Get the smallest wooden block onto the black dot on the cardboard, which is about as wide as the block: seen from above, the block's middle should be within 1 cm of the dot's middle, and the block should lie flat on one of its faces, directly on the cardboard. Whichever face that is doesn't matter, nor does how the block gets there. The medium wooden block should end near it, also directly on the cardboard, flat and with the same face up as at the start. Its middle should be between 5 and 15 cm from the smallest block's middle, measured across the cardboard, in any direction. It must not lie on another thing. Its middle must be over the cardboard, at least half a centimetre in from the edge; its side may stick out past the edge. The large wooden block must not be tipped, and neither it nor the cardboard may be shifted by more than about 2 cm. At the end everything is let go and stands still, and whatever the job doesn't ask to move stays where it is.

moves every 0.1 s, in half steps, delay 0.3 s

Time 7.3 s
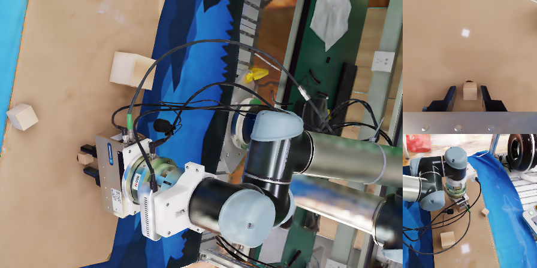C645 R616657175500600500502500400037

R457398539500490500500
R426418570500482500512
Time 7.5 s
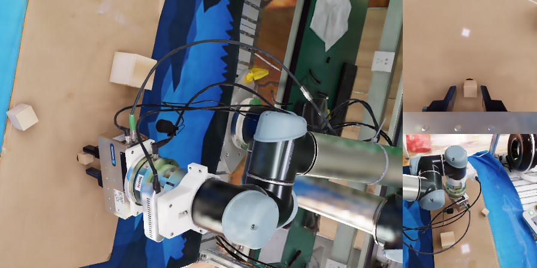C645 R616654174501600500502500400037

R409454588500476500512
R400490596500472500513
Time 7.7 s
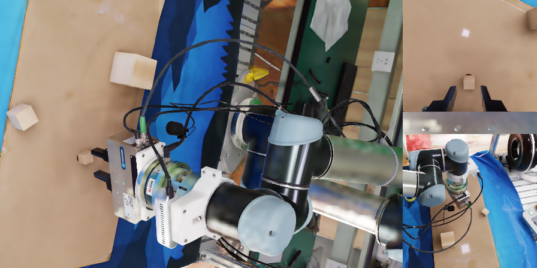C645 R614646176500600500504500400038

R402500594500470500508
R421520577500470500508
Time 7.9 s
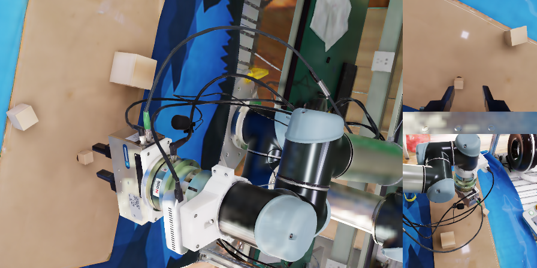C645 R607639183500600500510500401046

R438528562500472500505
R469534531500480500500
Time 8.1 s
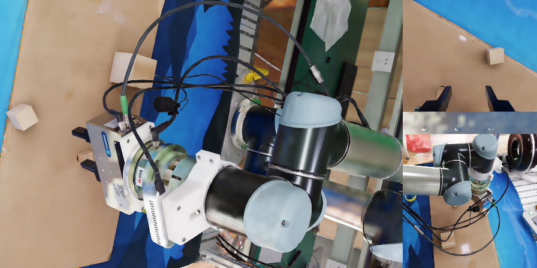C645 R597638192500600500519500402054

R484530515500488500500
R499518501
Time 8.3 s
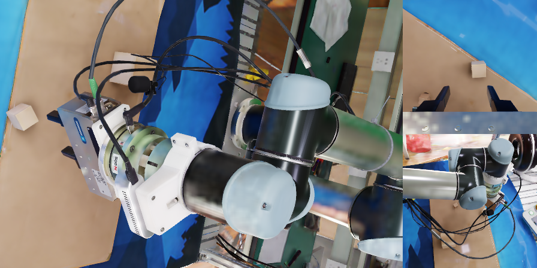C645 R590640199500600500529500404059

R500508500
hold
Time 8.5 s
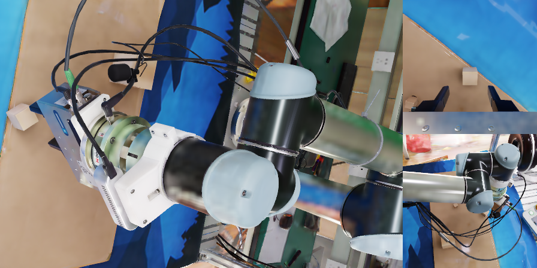C645 R587643201500600500535500406060

hold
hold
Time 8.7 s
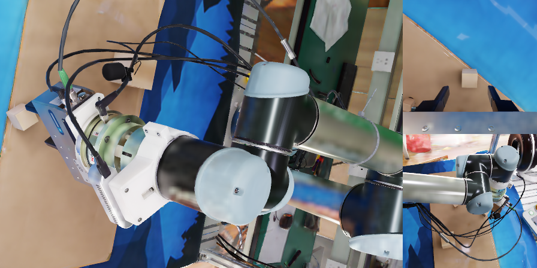C645 R587644202500600500536500407060

hold
R500516500
R499534501
R499548501
R500548500
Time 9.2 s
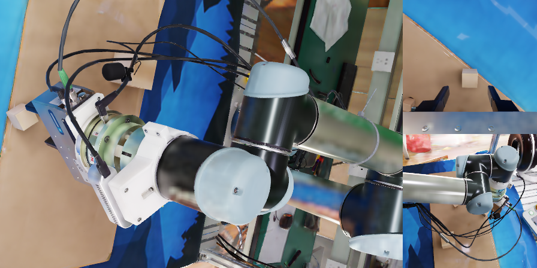C645 R587645201500600500536500407060

R500542500
R500534500
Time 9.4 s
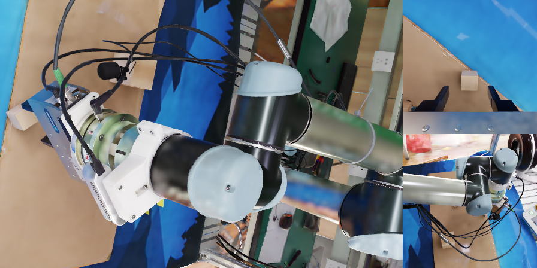C645 R587648202500600500536500407060

R500524500
R501516499
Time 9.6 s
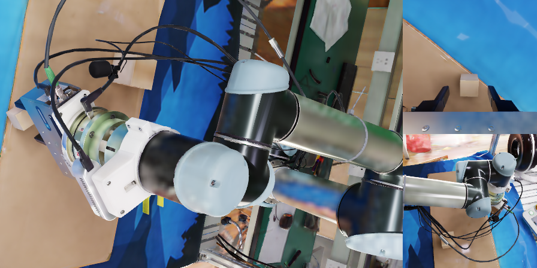C645 R587652202500600500536500407060

R500508500500500500460
R500502500500500500460
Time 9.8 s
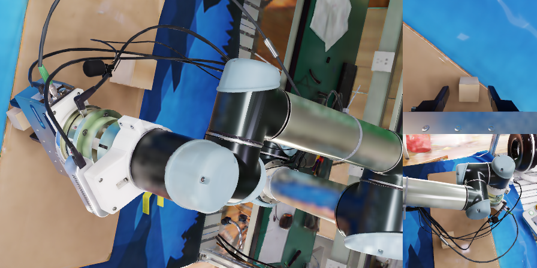C645 R587655202500600500536500407060

R500500500500500500460
R500500500500500500472
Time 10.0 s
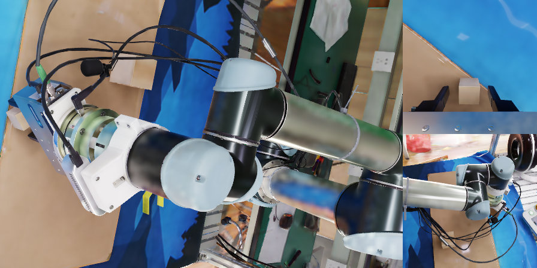C645 R587656202500600500536500407053

R500500500500500500472
R500500500500500500472
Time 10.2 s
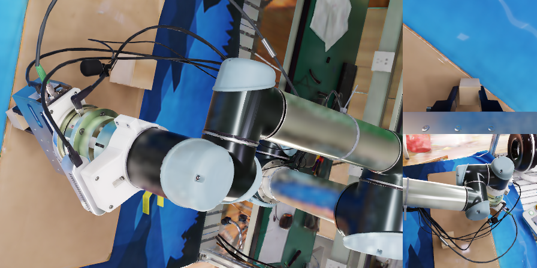C645 R587656202500600500536500407029

R501482499
R501464499
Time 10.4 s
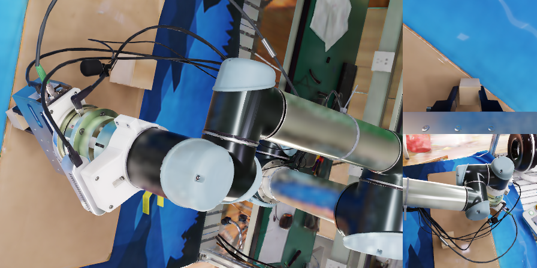C645 R587656202500600500536500407029

R520448487
R535444473
R547472465
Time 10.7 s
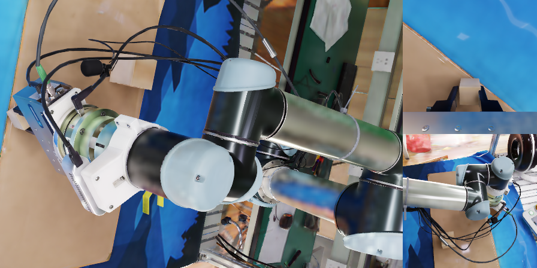C645 R587655201501600500536500407029

R543500467
R526520481
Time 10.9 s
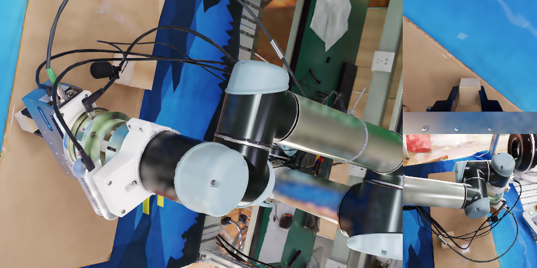C645 R589651200500600500536500407029

R509518492
R497510500
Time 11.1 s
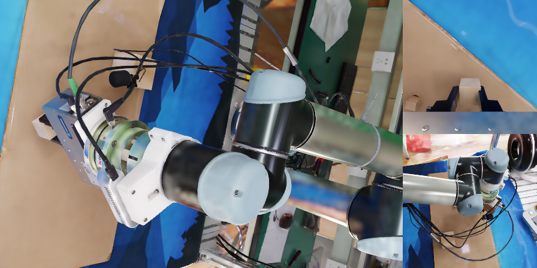C645 R594649197500600500536500407029

R500506500
hold
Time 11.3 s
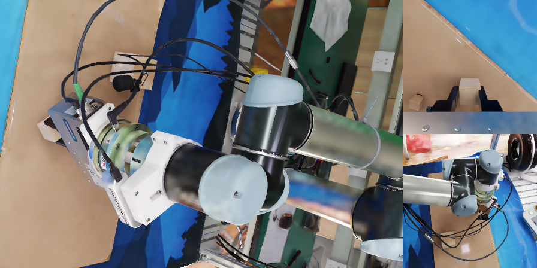C645 R596650195500600500536500407029

hold
hold
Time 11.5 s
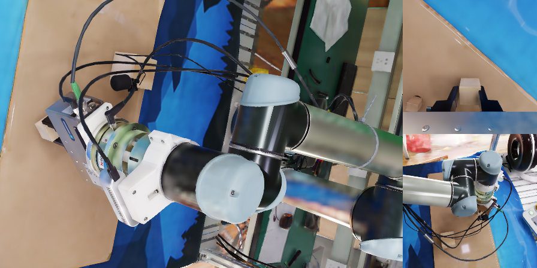C645 R596651195500600500536500407029

hold
R500508500
R499516499
R499522499
R500520500
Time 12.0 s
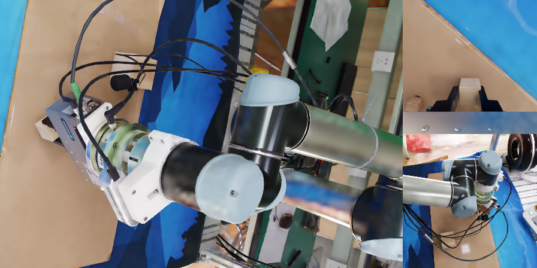C645 R596652195500600500536500407029

R500516500
R500512500
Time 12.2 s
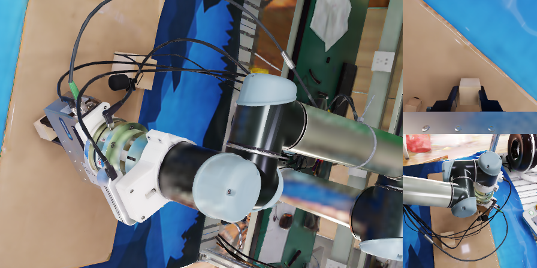C645 R596653195500600500536500407029

R500506500
hold
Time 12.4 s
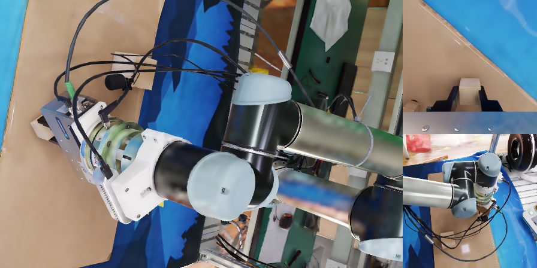C645 R596655195500600500536500407029

hold
hold
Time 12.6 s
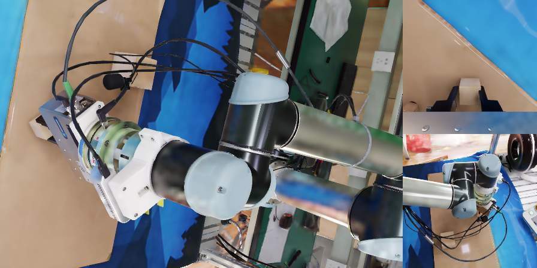C645 R596656195500600500536500407029

R500500500500500500520
R500498500500500500520
R500494500500500500516
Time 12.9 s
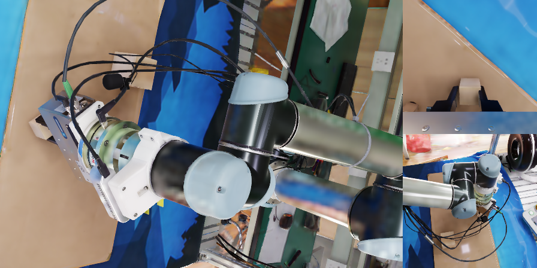C645 R596656195500600500536500407029

R500492500
R499472501
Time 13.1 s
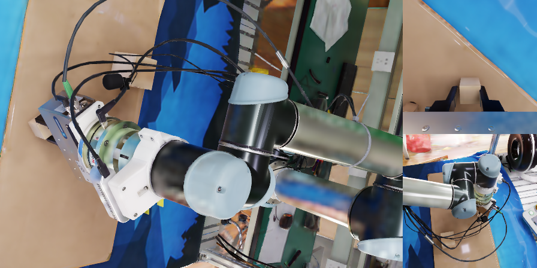C645 R596656195500600500536500407039

R499454501
R504416499
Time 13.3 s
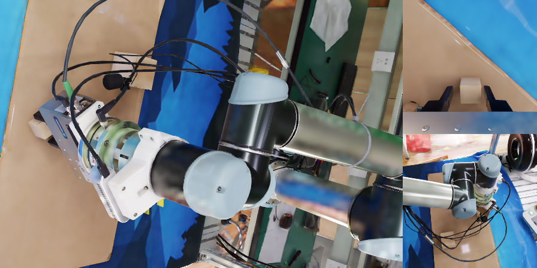C645 R596656195500600500536500407048

R511392498
R522384494
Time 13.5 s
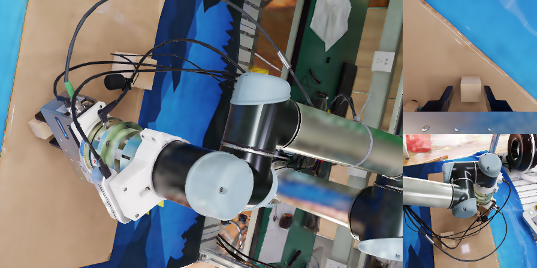C645 R596654195501600500536500407048

R527394494
R524424494
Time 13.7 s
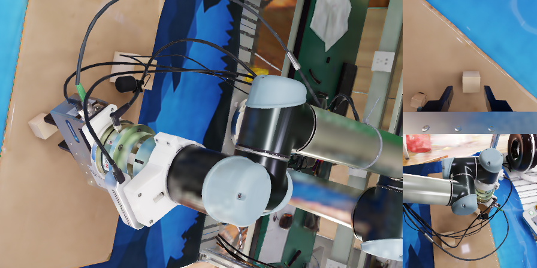C645 R597646195501600500536500407048

R517446495
R509476498
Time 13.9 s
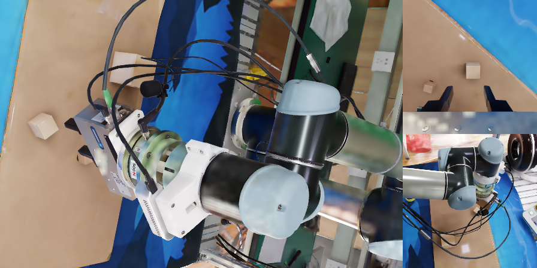C645 R599636194501600500536500407048

R503486500
R499494501
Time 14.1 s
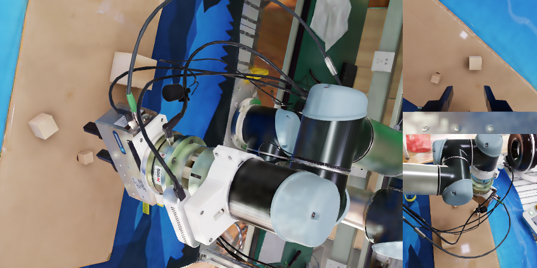C645 R601630194500600500536500407048

R499494501
hold
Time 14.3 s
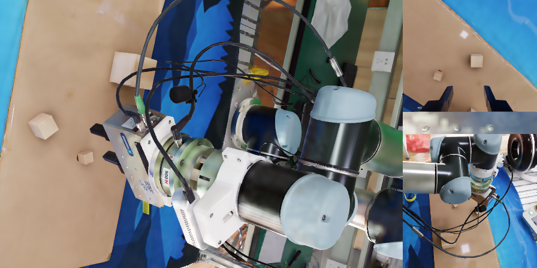C645 R602628193500600500536500407048

hold
hold
